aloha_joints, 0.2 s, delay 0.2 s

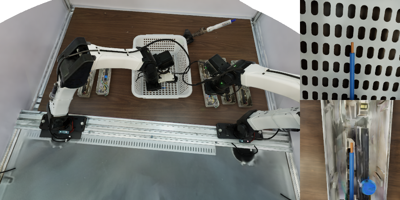R joints 41 73 39 -46 7 36, 181 -275 41, 20 1 -98, 8 -100 1, 14. L joints -63 125 94 -49 3 18, 197 -13 20, 3 -19 -98, -99 -14 -1, 3. Camera -201 4 776, 40 1 -92, 5 -100 1
[-1.104, 2.176, 1.640, -0.847, 0.057, 0.317, 0.03, 0.710, 1.281, 0.675, -0.801, 0.115, 0.623, 0.16]

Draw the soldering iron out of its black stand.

[-1.102, 2.057, 1.800, -1.130, 0.024, 0.087, 0.00, 0.684, 1.321, 0.927, -1.016, 0.152, 0.450, 0.16]
